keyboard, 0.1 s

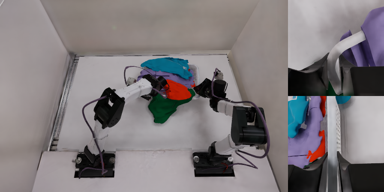R 303 880 570, -22 48 85, 85 53 -8, 13. L -14 887 533, -40 79 47, 39 -31 87, 16. Camera 968, -1 86 51, 100 2 0

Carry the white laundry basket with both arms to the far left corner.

R> r16 w1 i1 x13 L> r11 x16
